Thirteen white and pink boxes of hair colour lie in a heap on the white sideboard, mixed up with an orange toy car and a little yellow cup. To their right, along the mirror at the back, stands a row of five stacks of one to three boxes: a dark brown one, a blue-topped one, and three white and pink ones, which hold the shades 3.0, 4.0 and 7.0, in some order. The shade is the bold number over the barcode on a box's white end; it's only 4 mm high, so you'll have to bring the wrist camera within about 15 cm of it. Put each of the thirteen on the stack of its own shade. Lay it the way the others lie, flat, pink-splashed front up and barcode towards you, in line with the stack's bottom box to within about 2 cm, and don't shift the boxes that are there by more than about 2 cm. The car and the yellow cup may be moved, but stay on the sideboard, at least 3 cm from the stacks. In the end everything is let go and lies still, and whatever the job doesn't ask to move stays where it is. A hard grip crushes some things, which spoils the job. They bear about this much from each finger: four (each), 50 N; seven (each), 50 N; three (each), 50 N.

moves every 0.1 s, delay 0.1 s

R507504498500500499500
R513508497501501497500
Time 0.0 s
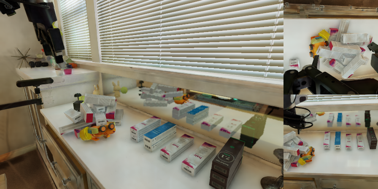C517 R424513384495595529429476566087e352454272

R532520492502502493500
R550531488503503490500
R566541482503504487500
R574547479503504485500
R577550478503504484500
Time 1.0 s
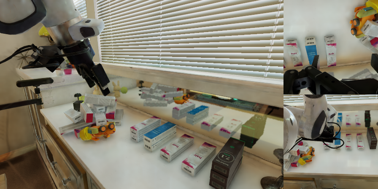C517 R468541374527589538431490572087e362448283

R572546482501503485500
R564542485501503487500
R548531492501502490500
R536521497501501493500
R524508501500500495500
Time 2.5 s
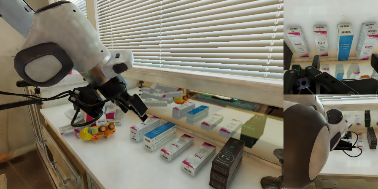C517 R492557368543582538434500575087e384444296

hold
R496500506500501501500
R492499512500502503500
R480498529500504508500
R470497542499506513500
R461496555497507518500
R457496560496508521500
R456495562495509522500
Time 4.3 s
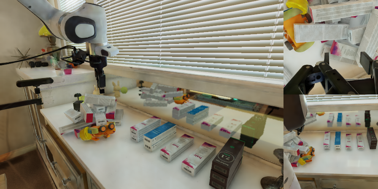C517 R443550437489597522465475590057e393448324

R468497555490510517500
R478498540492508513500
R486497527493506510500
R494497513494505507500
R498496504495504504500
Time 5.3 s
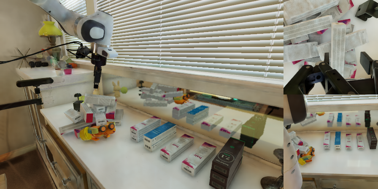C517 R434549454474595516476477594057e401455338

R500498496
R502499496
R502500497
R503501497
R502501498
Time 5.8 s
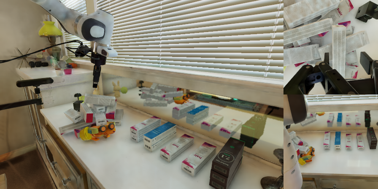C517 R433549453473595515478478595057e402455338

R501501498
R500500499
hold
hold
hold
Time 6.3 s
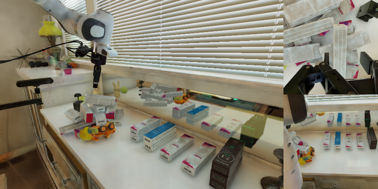C517 R434549453474595515477479595057e402455339

hold
R498507500
R497513502
R492529504
R488544507
R488548509
R488547510
R492535509
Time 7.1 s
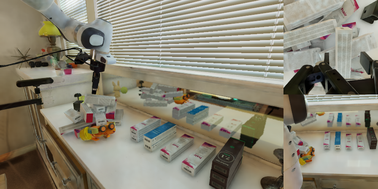C517 R430561454473595513477480595057e403457341

R494525507
R498514505
R499507504
R500503504
R500503503
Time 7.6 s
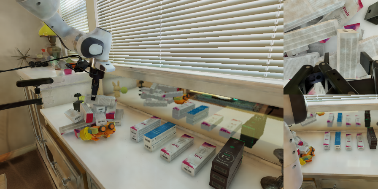C517 R429566455473595513477480595057e404458344

R500503503502500499460
R500503503502500499460
R499503502501500499460
R499503501501500500460
R500502500500500500466
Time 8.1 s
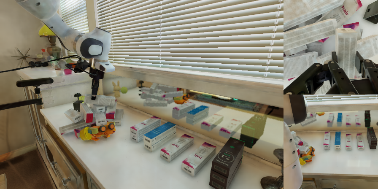C517 R429567456474595514477479595031e404458344

R500501500500500500471
R500501500500500500471
R500501500500500500471
hold
hold
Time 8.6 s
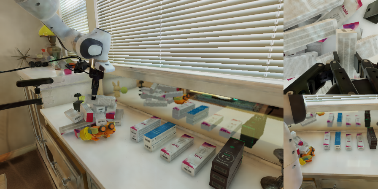C517 R429567456474596514477479595028e404458344

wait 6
R500496499
R501492498
R504479497
R506467495
R513452482502503504490
R518440470504506508490
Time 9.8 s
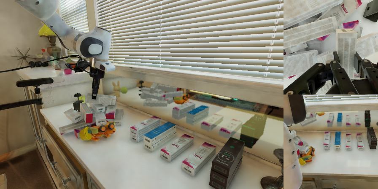C517 R430564455474595515478479595028e403457341

R525442451508513514490
R528450435510518518490
R526464426512522521490
R522475423514524523490
R516483426515526525490
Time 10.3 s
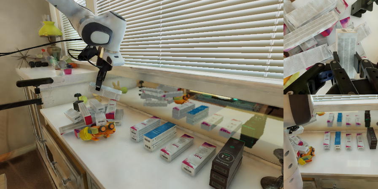C517 R443549437460584536509464593028e400450327

R512487430516526525490
R510488435516527526490
R510488439517527526490
R510487442517527526490
R512487444517527526490
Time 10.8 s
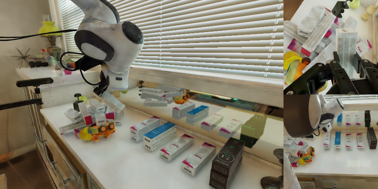C517 R452549413455558568555458572028e397446314

R513487445518528527490
R514487446518528527490
R516489445519528526490
R517490444519527526490
R520492442519527525490
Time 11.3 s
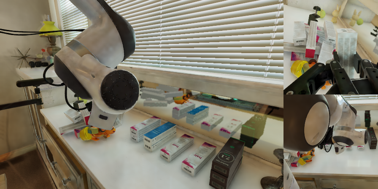C517 R460549391472528592589471536028e399446307

R523496440518526525490
R526505438517524523490
R528512438516521522490
R524521450513515517490
R521527461510510512490
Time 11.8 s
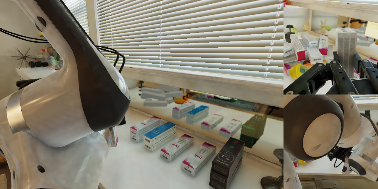C517 R468553369498508600600492503028e405447304

R514525479507504507490
R511520492505500503490
R509509500504498501490
R508500503504497500490
R507493503504497500490
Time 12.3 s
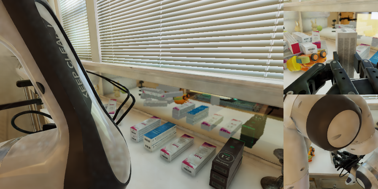C517 R471564360506504600600500494028e418453304

R506490503504497500490
R505489504504498500490
R504490504504498500490
R504492503503498500490
R503495501
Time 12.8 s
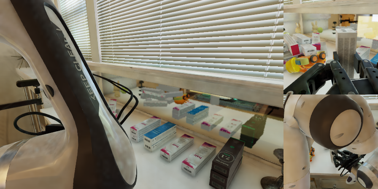C517 R472562361504501600600499496028e420454305

R502498499
hold
hold
hold
R498500500
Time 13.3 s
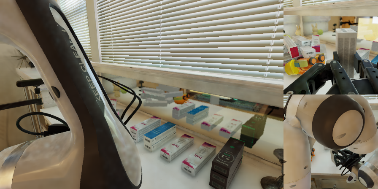C517 R473562361504500600600500496028e421454305

R498499500
R498499500
hold
hold
hold
hold
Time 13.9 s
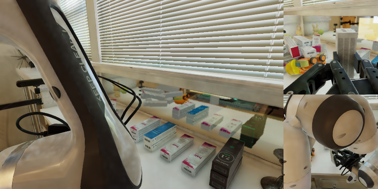C517 R473562361503500600600500497028e421455305

hold
R500504499
R499509499
R499516499500499499490
R499523498
R499524499
R500522499
R500516500
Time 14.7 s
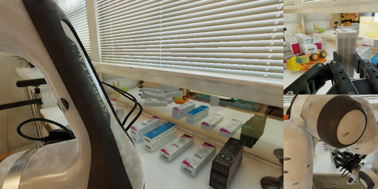C517 R472566361502501600600501498028e424457305

R501511500
R501507500
R501505500
R501504500501500498540
R500504500501500498540
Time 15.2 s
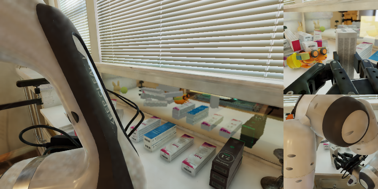C517 R472568361502501600600501498028e427459306

R500504500500500498540
R500504500500500499540
R500503500500500499540
R500502501500500500532
R500501500500500500522
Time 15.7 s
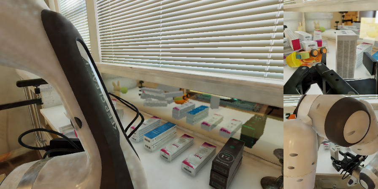C517 R472569361502500600600499498070e428459306

R501500500500500500513
hold
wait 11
R502500501499497500500
R504500501498494499500
R509502504496484497500
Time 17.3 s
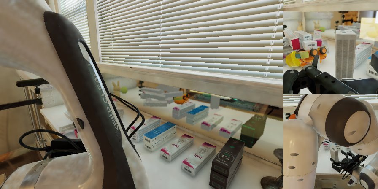C517 R473569361501500600600498499087e429460306

R514504507494474496500
R512507509492465495500
R509511511491459494500
R502515512490456494500
R498517511489455494500
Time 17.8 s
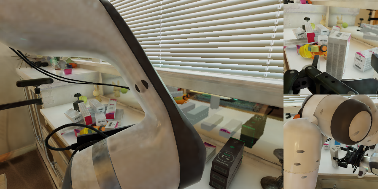C517 R475568362463509593592491538087e434465310

R496518509489455494500
R496517506488455493500
R497516503488455493500
R498515501488455493500
R500514500489456493500
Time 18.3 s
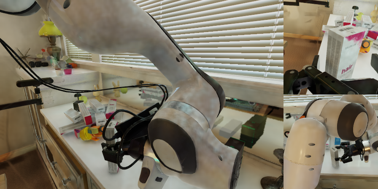C517 R470572364422525557557491582087e441474319

R502514499489456492500
R504513497491461493500
R505512496492465493500
R506509495495474495500
R506507495496481497500
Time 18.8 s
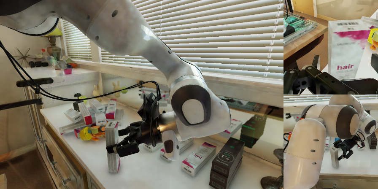C517 R469576363408536512513499599087e444481328

R506504496498489498500
R505503497499493499500
R504501499500496499500
R503500500501497500500
R502500501
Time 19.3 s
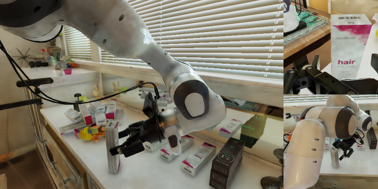C517 R470577362407538505506501600087e444484331

R502500501
R502501501
hold
hold
hold
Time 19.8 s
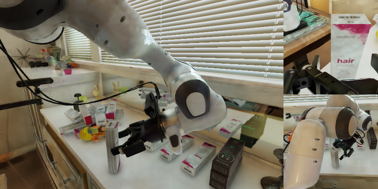C517 R471577362407537504504499600087e445485331

hold
hold
hold
hold
hold
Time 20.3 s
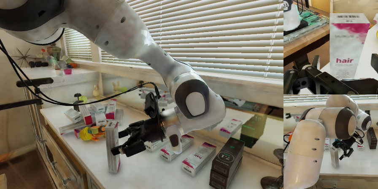C517 R471577362407538503503500600087e445485332

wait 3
R500498499500501500500
R500496497500503501500
R500496497500503501460
R500496498500503501460
R500497501500502500460
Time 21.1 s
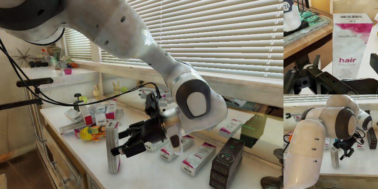C517 R471577361407537503504501600074e445485332

R499498502501502500460
R499498502501502500460
R499498502501502500460
R499498503501502500460
R499498502501502500460
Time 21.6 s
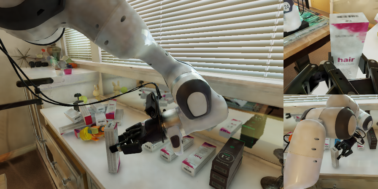C517 R471577360407537503504501600044e445485332

R499492502501502500460
R499487502
R500471502
R501457503501501498490
R514446508506500489490
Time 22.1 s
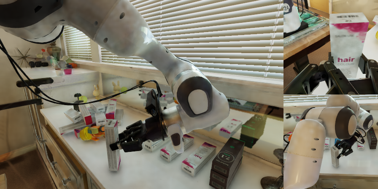C517 R472572361407537504504499600044e443482330

R526440513511499479490
R539450517516496469490
R548464520519494463490
R550483520519490459490
R547498518517488459490
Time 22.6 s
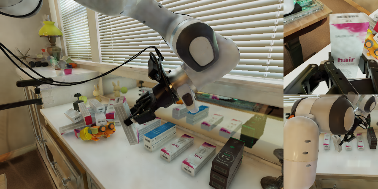C517 R487555367426566513498479598044e434469326

R543511516515485458490
R540517515514484458490
R537521513512483458490
R534522511510482458490
R532525510508482458490
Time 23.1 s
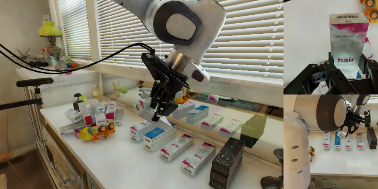C517 R507560375468593520468470590044e423459324

R531526510506482458490
R531530510504482460490
R532532510502482461490
R531535510500484466490
R531536512499486470490
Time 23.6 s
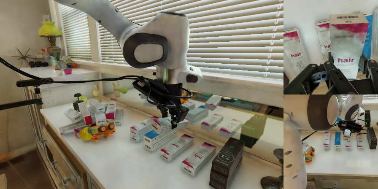C517 R522572380513596525440487579044e418456324

R524531511499490479490
R519527510499493487490
R513517508500496493490
R510508506500497496490
R508502506500497497490
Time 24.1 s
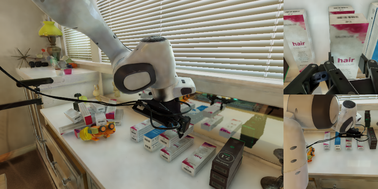C517 R527581381526593525434499575044e421459327

R508499506501497497490
R508499506501497497490
R507499506501498497490
R506500505
R505501504
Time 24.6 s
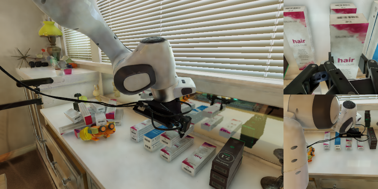C517 R528580382528593526433500574044e421459328

R503502503
R502502501
hold
hold
hold
